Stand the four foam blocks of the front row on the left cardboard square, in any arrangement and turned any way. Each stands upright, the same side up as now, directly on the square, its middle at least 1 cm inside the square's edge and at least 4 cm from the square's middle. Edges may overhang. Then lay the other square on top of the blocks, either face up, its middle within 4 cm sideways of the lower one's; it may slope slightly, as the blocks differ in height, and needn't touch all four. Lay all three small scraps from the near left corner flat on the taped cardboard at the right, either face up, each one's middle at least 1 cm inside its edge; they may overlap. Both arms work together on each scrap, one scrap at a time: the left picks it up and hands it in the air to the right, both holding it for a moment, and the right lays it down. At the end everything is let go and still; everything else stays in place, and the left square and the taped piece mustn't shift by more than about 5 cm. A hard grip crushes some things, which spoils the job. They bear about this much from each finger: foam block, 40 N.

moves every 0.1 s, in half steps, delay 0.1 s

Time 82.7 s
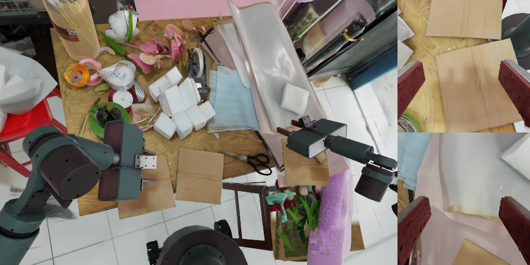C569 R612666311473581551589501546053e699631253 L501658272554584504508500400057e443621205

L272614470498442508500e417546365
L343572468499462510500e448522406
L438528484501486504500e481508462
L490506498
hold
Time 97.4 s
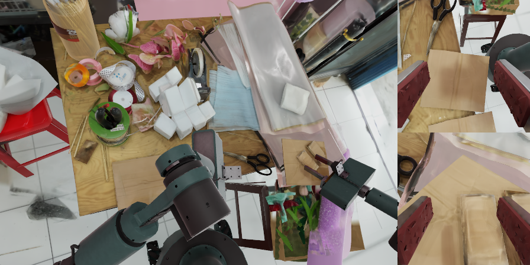C569 R633668282451564560578500563050e738629215 L548641266551586502504499400050e476623218

hold
hold
hold
L483506502500492500500e491510494
L440522507500476500500e470540472
L390542509499456498500e448568445
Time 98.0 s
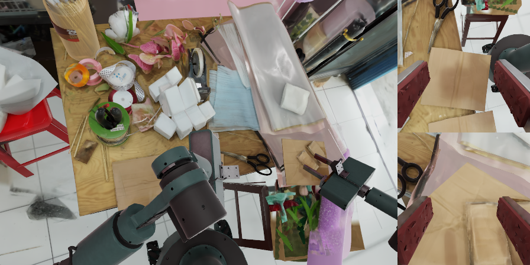C569 R632667283451563560578500563050e736630216 L545642266551586505509500400050e474625216

L357554502499442498500e436584421
L343556491498440501500e438578414
L360546481499450504500e446562420
L412530481500468502500e466536446
L467512492500488500500e487514478
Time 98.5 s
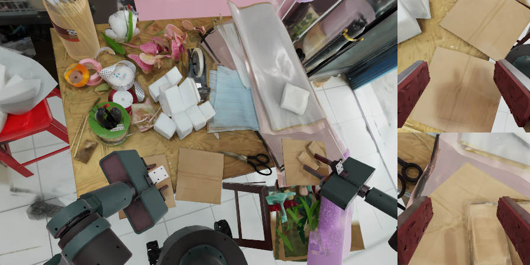C569 R632667283451563560578500563050e736630216 L510653266543586527554500416050e460642199

L495502497
hold
hold
hold
L479514517498490500500e493502494
L423548552497464497500e477508476
